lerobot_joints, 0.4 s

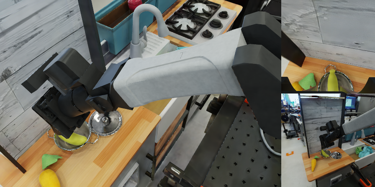R joints 14 162 127 -7 -5 3, 632 177 98, 69 26 -67, 27 -96 -9, 48. Camera 299 310 603, 37 -50 -78, -80 -60 0
{"j1.pos": 14.2, "j2.pos": 162.0, "j3.pos": 126.6, "j4.pos": -7.0, "j5.pos": -4.6, "j6.pos": 3.2, "grip.pos": 66}

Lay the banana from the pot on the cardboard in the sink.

{"j1.pos": 13.3, "j2.pos": 162.8, "j3.pos": 127.6, "j4.pos": -11.2, "j5.pos": -5.4, "j6.pos": 1.0, "grip.pos": 65}
